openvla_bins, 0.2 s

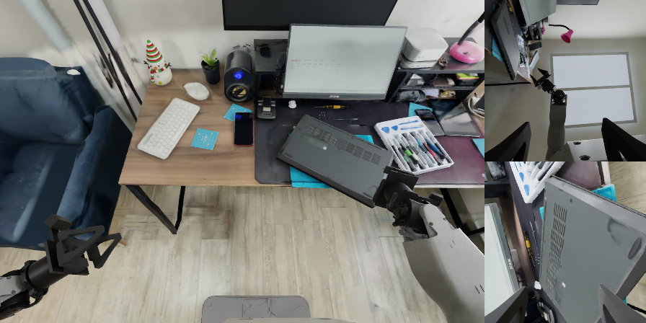R 415 52 694, 24 -30 92, -20 91 35, 60. L -286 156 509, 84 -51 18, -9 -46 -88, 60. Camera 776, 0 -51 -86

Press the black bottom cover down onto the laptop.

done
